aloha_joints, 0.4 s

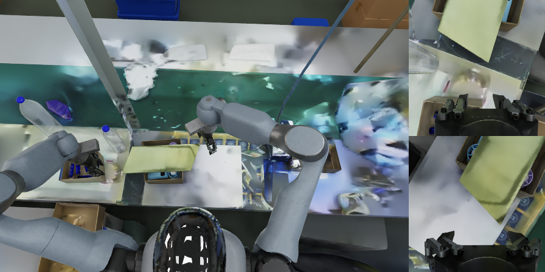R joints -131 -72 92 85 33 -23 -67, 478 -19 154, -5 4 -100, 85 52 -2, 94. L joints 82 43 -14 -104 -60 10 43, 358 428 130, 3 -12 -99, -94 -34 1, 44. Camera 17 -21 1267, 42 1 -91, 4 -100 1
[1.437, 0.746, -0.244, -1.822, -1.054, 0.167, 0.745, 0.43, -2.288, -1.249, 1.610, 1.478, 0.581, -0.406, -1.176, 0.91]

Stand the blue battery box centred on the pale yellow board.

[1.428, 0.679, -0.121, -1.678, -0.762, -0.050, 0.795, 0.42, -2.269, -1.248, 1.586, 1.484, 0.597, -0.396, -1.171, 0.91]
